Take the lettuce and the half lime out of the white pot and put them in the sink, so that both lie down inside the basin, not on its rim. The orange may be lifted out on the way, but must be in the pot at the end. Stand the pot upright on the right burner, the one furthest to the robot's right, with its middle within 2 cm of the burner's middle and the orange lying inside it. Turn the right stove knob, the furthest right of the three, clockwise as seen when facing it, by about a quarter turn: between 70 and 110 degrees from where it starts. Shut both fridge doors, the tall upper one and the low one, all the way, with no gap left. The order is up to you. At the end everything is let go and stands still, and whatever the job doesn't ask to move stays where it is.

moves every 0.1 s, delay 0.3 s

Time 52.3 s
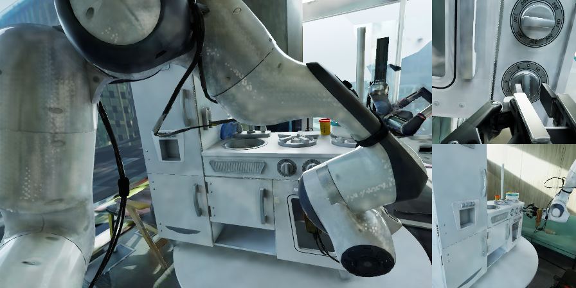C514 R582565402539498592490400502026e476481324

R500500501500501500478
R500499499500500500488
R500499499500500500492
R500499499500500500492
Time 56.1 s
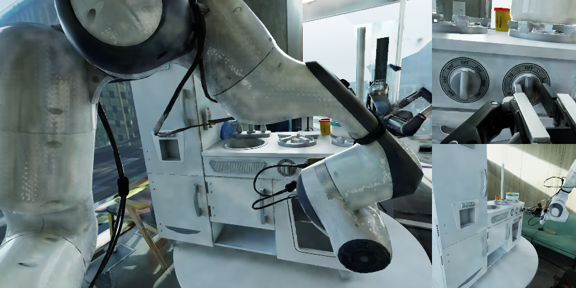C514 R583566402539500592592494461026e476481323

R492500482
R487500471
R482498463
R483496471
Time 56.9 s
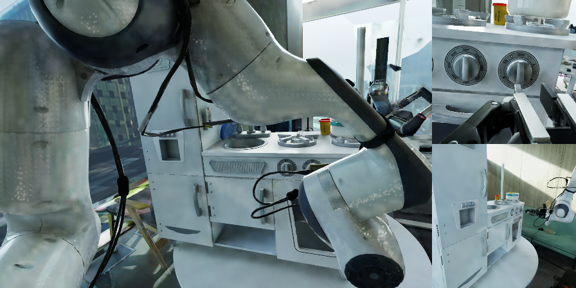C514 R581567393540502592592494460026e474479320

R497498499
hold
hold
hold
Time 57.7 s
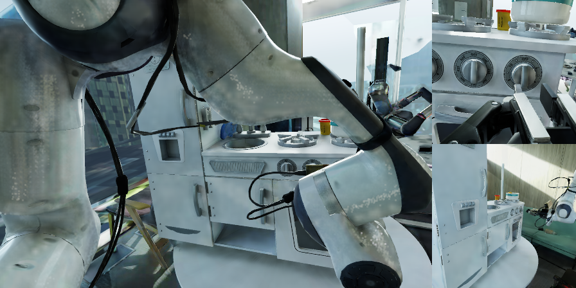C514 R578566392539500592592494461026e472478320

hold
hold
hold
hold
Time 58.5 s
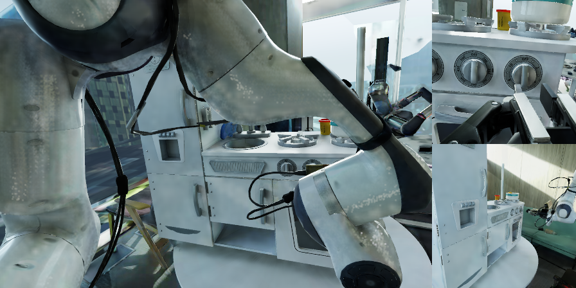C514 R578566392539500592592494461026e472478320

hold
hold
hold
hold
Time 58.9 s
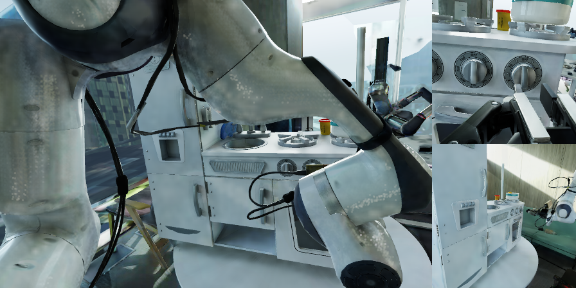C514 R578565392539500592592494461026e472478320

done
